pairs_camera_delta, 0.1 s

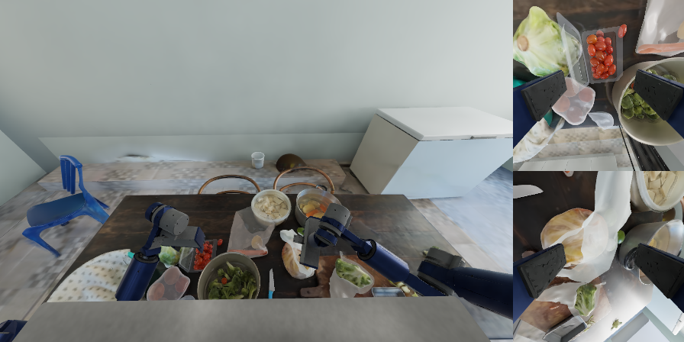R 198 300 688, 8 44 89, 27 -87 41, 86. L -266 311 670, 0 66 75, 100 4 -4, 86. Base. Camera 858, 0 -76 -65

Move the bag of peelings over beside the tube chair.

R: position x=+0 y=+14 z=+26 rotation rx=+0.0 ry=+0.6 rz=+0.5 grip=+1 | L: position x=+0 y=+0 z=+0 rotation rx=+0.0 ry=-0.1 rz=+0.0 | base forward=+0 left=+0 turn_left=+0.0
